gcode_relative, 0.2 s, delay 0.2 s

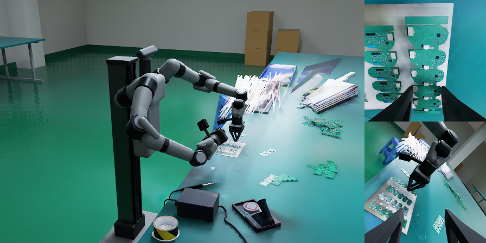R 429 -49 165, 1 100 0, 77 0 64, 48. L 459 235 31, 1 2 -100, 8 100 2, 33. Base. Camera 800 -1645 819, -31 89 -34, 94 33 0

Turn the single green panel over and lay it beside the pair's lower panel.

T1 G91 G1 X0.0 Y0.0 Z0.0 A0.0 B0.0 C0.0 S49.1
T2 G91 G1 X-0.3 Y-0.5 Z-0.4 A-0.2 B0.1 C0.0 S0.0
